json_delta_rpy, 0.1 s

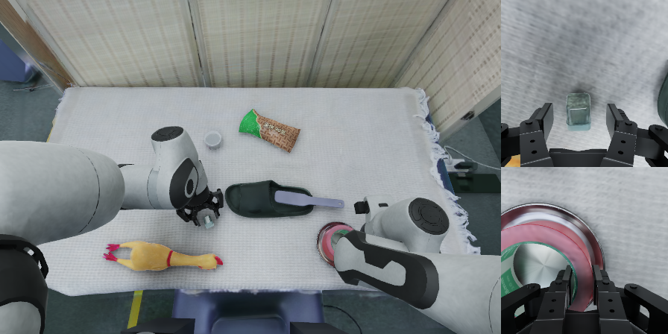R 314 -326 44, 0 0 -100, 8 -100 0, 17. L 375 116 29, -34 -16 -93, 43 -90 0, 50. Camera 194 -10 832, 40 0 -92, 3 -100 1

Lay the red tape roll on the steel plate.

{"right": {"grip": 0.00}, "left": {"grip": 0.59}}
